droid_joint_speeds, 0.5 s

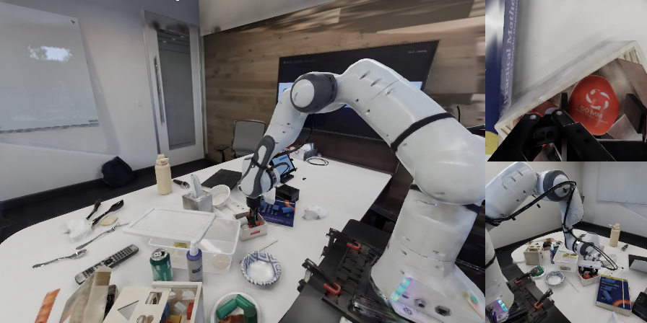R joints -7 53 -2 -109 -4 157 -37, 548 -96 35, -11 -4 -99, -52 86 2, 60. Camera 78 553 654, 62 -71 -34, -75 -67 3

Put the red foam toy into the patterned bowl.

[-0.02, 0.00, 0.01, 0.01, 0.00, -0.01, -0.01, 0.31]
